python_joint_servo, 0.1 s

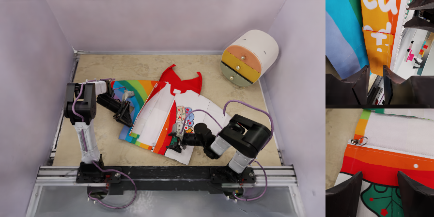R joints 47 98 10 68 -31 -12, 161 -16 36, 17 93 -32, 98 -18 1, 57. L joints -1 123 73 -69 54 36, 245 176 48, -32 -80 -51, -20 -47 86, 23. Camera -148 16 971, 46 0 -89, 0 -100 0
right.servo_j([0.817, 1.718, 0.170, 1.184, -0.544, -0.212])
right.gripper.move(0.057)
left.servo_j([-0.023, 2.154, 1.273, -1.206, 0.935, 0.634])
left.gripper.move(0.023)

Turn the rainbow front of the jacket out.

right.servo_j([0.812, 1.734, 0.160, 1.168, -0.541, -0.208])
right.gripper.move(0.056)
left.servo_j([-0.030, 2.162, 1.274, -1.231, 0.937, 0.641])
left.gripper.move(0.024)
